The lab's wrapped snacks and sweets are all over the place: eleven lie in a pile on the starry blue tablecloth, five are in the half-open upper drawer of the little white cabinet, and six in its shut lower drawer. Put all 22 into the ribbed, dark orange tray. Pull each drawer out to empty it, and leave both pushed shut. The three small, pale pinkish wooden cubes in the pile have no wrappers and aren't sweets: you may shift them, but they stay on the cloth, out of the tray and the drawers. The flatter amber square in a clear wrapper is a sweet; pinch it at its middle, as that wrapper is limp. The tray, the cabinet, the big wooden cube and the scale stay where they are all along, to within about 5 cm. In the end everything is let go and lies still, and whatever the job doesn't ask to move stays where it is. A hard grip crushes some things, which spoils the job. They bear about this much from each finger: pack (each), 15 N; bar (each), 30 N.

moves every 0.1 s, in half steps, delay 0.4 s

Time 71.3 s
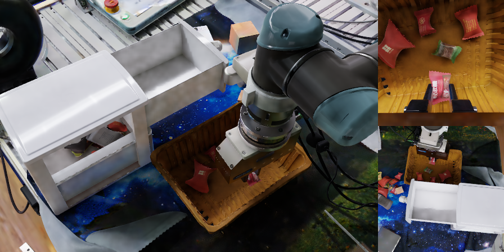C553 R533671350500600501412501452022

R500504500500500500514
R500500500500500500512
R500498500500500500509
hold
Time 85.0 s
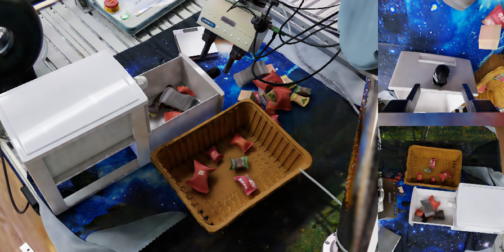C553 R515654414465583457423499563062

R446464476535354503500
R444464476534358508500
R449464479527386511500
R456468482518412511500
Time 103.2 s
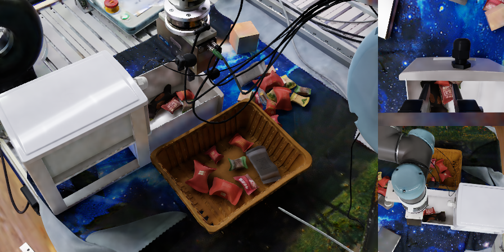C553 R500659411501600501442500581033

hold
R498534498
R498566498
R500588498
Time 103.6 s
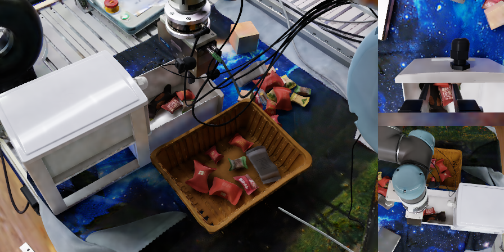C553 R500660411501600501443500582033

R500598498
R500576498
R500552500
R500530500
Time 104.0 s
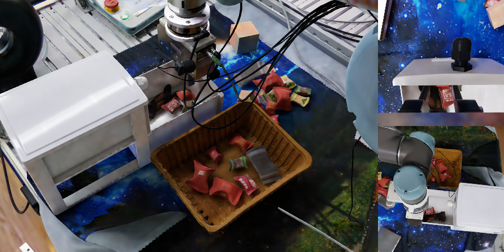C553 R500663411501600501443500582033

R500516500
R500508500
R500504500
hold
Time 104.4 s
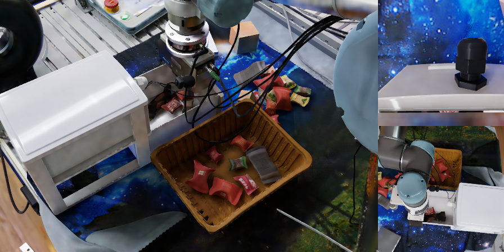C553 R500673411501600501443500582033

hold
R502500500498500500494
R502500500498500500494
R502498500498500500488
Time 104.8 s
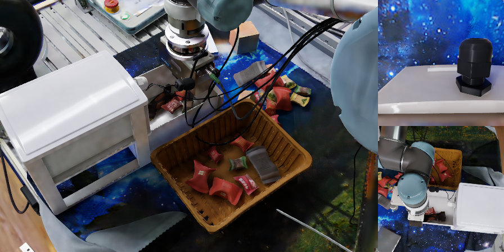C553 R500674411501600501443500582033

R500498500500500500488
R500498502500500500488
R500498502500500500488
R500498502500500500494
R500498502500500500494
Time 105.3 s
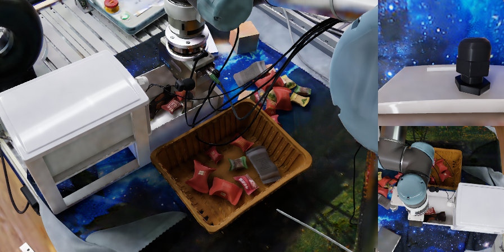C553 R500675411501600500443500582025

R500500500500500500494
R500500500500500500504
hold
hold
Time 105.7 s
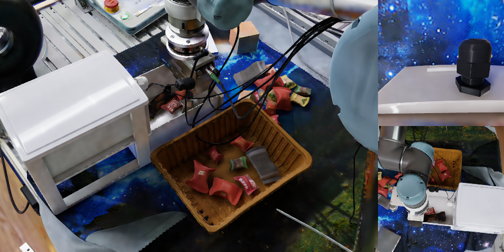C553 R500674411501600500443500582025

R500468500
R500434500
R500390498500492500500
R502354498502486500500
R508326478502470502500
R517308460502456502500
R540344411502442502500
R560386366500432500500
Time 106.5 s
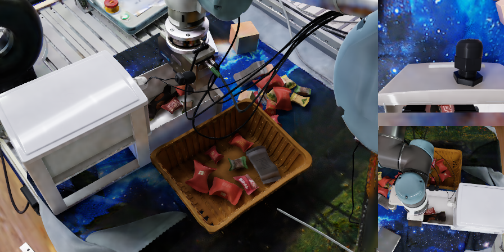C553 R500668411501600500442501582025

R579454320500430500500
R595510284500428500500
R599546275500432500500
R600564277502434500500
